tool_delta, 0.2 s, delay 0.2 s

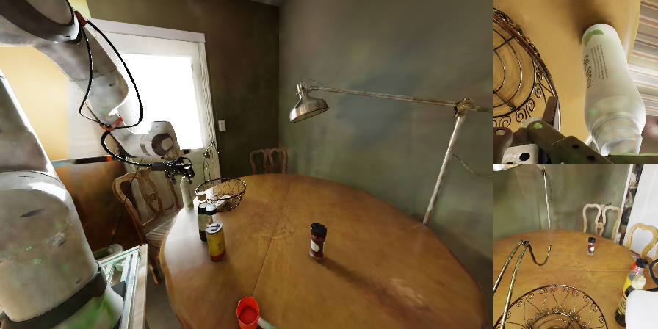R -374 292 718, 1 97 24, -100 0 5, 88. Camera 466, -2 27 96, 100 6 0

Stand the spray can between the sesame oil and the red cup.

R489503522500498500499
